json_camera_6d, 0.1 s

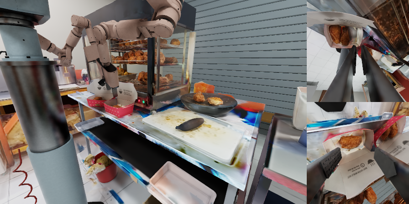R -244 -62 766, -8 67 74, -64 -60 48, 69. L -368 -217 935, 23 95 21, 97 -21 -12, 9. Camera 335, 0 -95 -31
{"right": {"position": [-0.244, -0.062, 0.766], "rotation": [-0.761, 0.440, -0.477, -0.644, -0.599, 0.476], "gripper": 0.069}, "left": {"position": [-0.368, -0.217, 0.935], "rotation": [0.072, -0.230, 0.971, 0.971, -0.206, -0.120], "gripper": 0.009}}

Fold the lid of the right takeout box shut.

{"right": {"position": [-0.255, -0.054, 0.761], "rotation": [-0.902, 0.284, -0.325, -0.430, -0.662, 0.614], "gripper": 0.059}, "left": {"position": [-0.303, -0.210, 0.914], "rotation": [0.060, -0.278, 0.959, 0.940, -0.306, -0.148], "gripper": 0.000}}
